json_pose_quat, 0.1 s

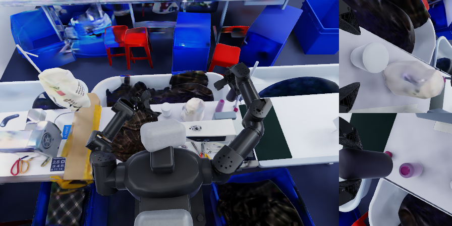R 598 -496 223, 13 -29 -95, 93 36 2, 56. L 566 24 107, 22 -74 -64, -96 -29 0, 91. Camera -188 -27 1308, 51 -1 -86, -5 -100 -2
{"right": {"position": [0.598, -0.496, 0.223], "rotation": [0.138, 0.557, 0.814, -0.085], "gripper": 0.056}, "left": {"position": [0.566, 0.024, 0.107], "rotation": [0.255, 0.727, -0.538, 0.341], "gripper": 0.091}}

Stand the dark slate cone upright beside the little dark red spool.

{"right": {"position": [0.598, -0.499, 0.214], "rotation": [0.152, 0.544, 0.819, -0.101], "gripper": 0.045}, "left": {"rotation": [0.255, 0.727, -0.539, 0.342], "gripper": 0.090}}
